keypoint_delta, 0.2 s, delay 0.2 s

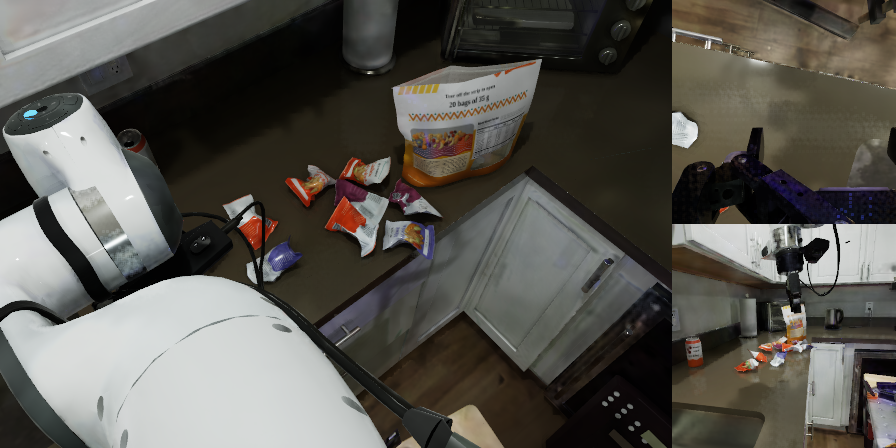R -220 669 302, 11 99 -11, -64 -1 -77, 88. Camera 911, 0 83 56, 100 0 0

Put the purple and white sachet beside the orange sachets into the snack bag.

R519585582501461584630502537
